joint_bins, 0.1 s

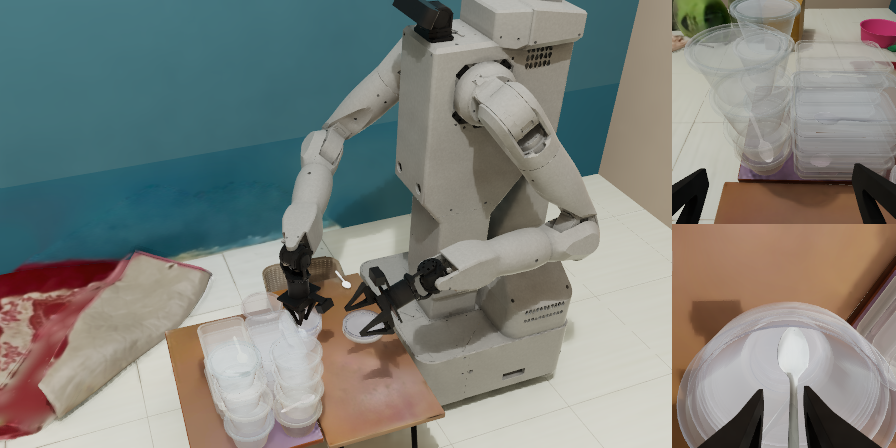R joints -41 -17 76 80 36 -30 77, 476 90 93, -5 5 -100, 86 51 -2, 25. L joints -37 7 12 -128 10 24 4, 406 319 263, 93 3 -37, 2 -100 -1, 89. Camera 881 1503 1408, -28 -78 -56, -94 34 0

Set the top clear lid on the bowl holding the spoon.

127 123 130 143 130 121 136 72 128 128 128 128 128 128 128 252
